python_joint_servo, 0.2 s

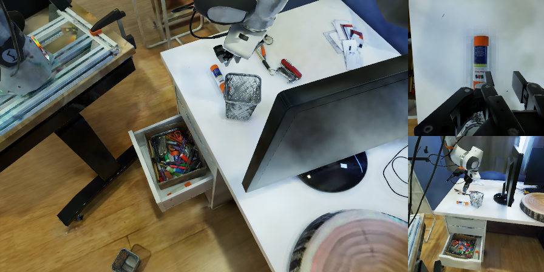R joints 7 39 35 -114 -8 138 71, 400 413 105, -28 13 -95, 45 89 -1, 30. Camera 692 -46 666, -30 35 -89, 75 66 0
arm.servo_j([0.115, 0.681, 0.609, -1.984, -0.139, 2.413, 1.231])
arm.gripper.move(0.030)

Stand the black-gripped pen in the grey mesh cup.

arm.servo_j([0.226, 0.841, 0.571, -1.725, -0.159, 2.328, 1.266])
